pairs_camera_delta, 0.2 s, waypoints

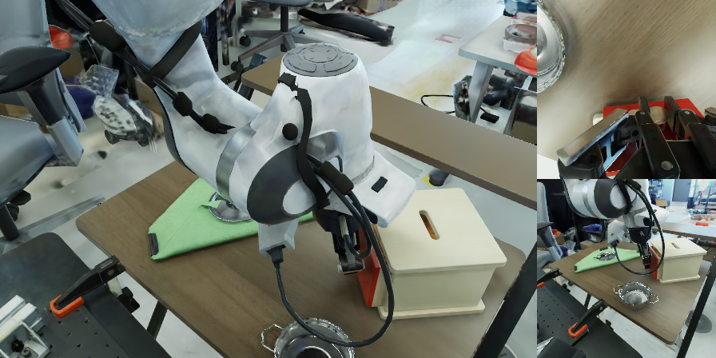R 116 118 660, 20 67 71, -6 -72 69, 24. Camera 557, 0 -77 -63

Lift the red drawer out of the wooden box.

position x=-24 y=-3 z=-5 rotation rx=-0.2 ry=-1.2 rz=+1.5 grip=-24
